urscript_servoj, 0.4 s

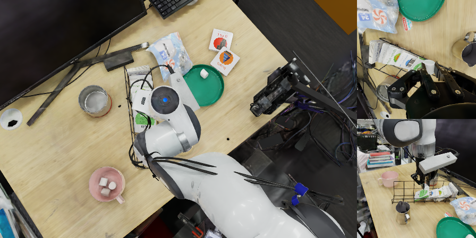R joints 39 7 -47 -136 10 151 -91, 538 -85 160, 17 -4 -98, -95 27 -17, 25. Camera 327 44 1170, 14 -15 -98, -71 -71 1
servoj([0.6741, 0.1136, -0.8137, -2.3820, 0.1699, 2.6402, -1.5845])
rq_move(182)

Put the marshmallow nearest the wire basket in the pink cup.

servoj([0.7691, 0.0786, -0.8077, -2.3845, 0.0797, 2.5925, -1.3496])
